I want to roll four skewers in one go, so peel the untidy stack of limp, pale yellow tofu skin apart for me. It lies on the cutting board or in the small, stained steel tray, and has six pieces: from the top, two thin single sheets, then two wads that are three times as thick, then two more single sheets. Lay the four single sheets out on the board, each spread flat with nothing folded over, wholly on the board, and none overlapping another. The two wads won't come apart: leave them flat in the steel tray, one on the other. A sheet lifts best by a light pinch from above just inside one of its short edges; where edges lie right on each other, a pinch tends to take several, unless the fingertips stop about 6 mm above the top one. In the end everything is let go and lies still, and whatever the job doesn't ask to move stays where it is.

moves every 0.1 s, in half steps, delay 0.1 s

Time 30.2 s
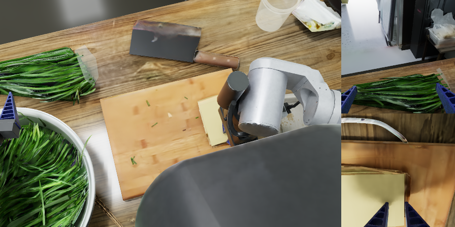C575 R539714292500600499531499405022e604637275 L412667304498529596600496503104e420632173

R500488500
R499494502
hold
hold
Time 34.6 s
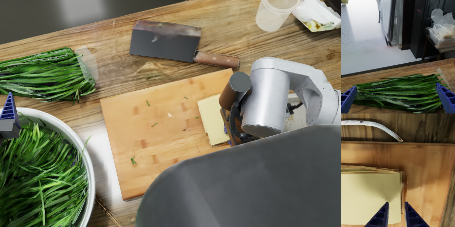C575 R539712291500600500531500405022e605636274 L412667304498529596600496503104e420632173

R498502501500500500495
R499500502500500500495
R500500500500500500494
R500500500500500500494
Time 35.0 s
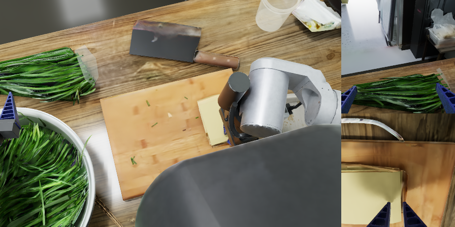C575 R539712291500600500531500405016e604636275 L412667304498529596600496503104e420632173

R500500500500500500494
R500500500500500500495
R500500500500500500495
R500500500500500500495
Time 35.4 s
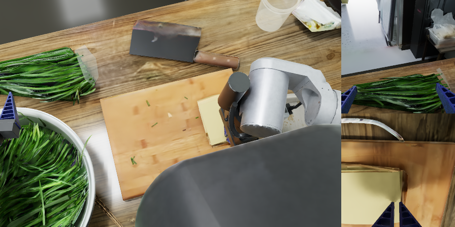C575 R539712291500600500531500405007e604636275 L412667304498529596600496503104e420632173

R500500500500500500495
R500500500500500500495
R500500500500500500495
R500500500500500500507
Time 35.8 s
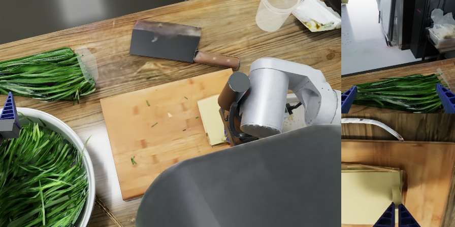C575 R539712291500600500531500405006e604636275 L412667304498529596600496503104e420632173

hold
hold
hold
hold
R500500500500500500516
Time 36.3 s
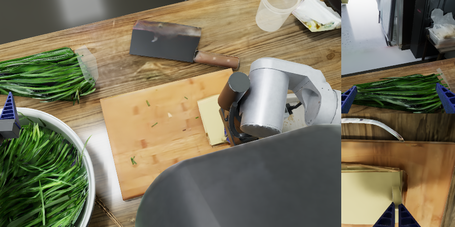C575 R539712291500600500531500405007e604636275 L412667304498529596600496503104e420632173

R500500500500500500516
R500500500500500500510
hold
hold
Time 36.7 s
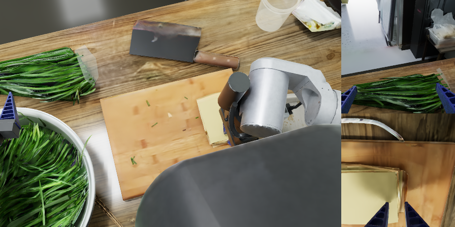C575 R539712291500600500531500405022e604636275 L412667304498529596600496503104e420632173

hold
hold
hold
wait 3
R499502504
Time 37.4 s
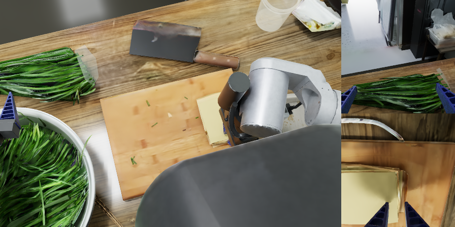C575 R539712291500600500531500405022e604636275 L412667304498529596600496503104e420632173

R498504506
R499502504500500500495
R499500502500500500495
R500500500500500500494
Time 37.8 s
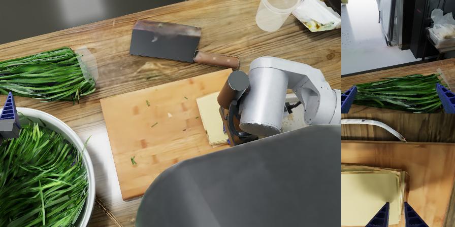C575 R539713292500600500531500405018e604636275 L412667304498529596600496503104e420632173

R500500500500500500494
R500500500500500500494
R500500500500500500495
R500500500500500500495
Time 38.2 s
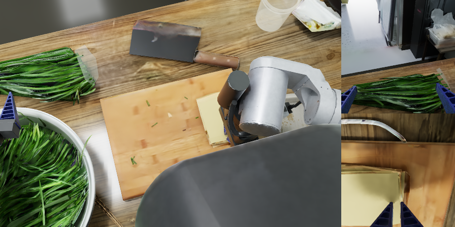C575 R539713292500600500531500405010e604636275 L412667304498529596600496503104e420632173

R500500500500500500495
R500500500500500500495
R500500500500500500495
R500500500500500500507
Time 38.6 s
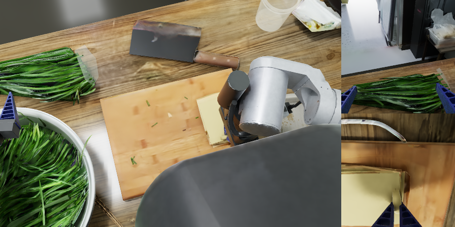C575 R539713292500600500531500405009e604636275 L412667304498529596600496503104e420632173

hold
hold
hold
hold
R499472504
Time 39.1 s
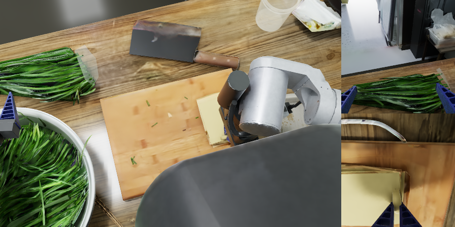C575 R539713292500600500531500405009e604636276 L412667304498529596600496503104e420632173

R498444508
R491426525
R488424536
R487428548e491452549
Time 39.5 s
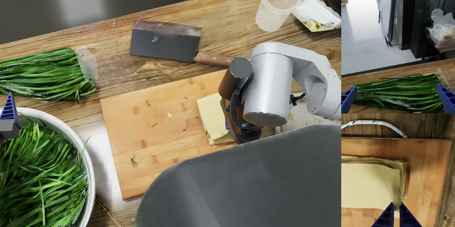C575 R537700295500600499531499405009e603631280 L412667304498529596600496503104e420632173

R488434555e491444551
R491448551
R491460543
R494466531
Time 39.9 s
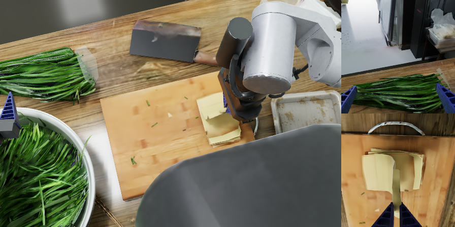C575 R535689305500600499531499405009e601623288 L412667304498529596600496503104e420632173

R493466525e497454526
R496464515e504446526
R501462513
R499480504
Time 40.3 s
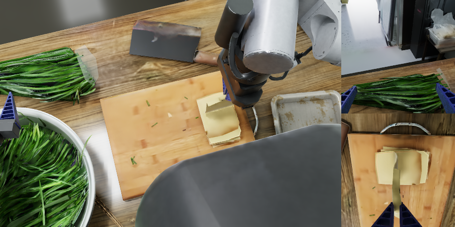C575 R534681308500600499531499405009e600616292 L412667304498529596600496503104e420632173

R499494502
hold
hold
hold
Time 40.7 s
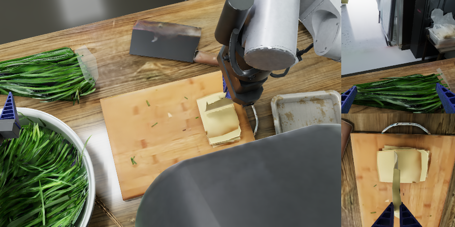C575 R534681308500600499531500405009e600615293 L412667304498529596600496503104e420632173

hold
hold
hold
hold
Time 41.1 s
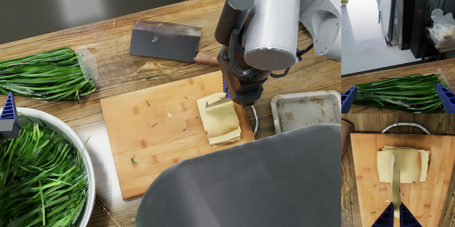C575 R534681308500600499531500405009e600615293 L412667304498529596600496503104e420632173

hold
hold
hold
hold
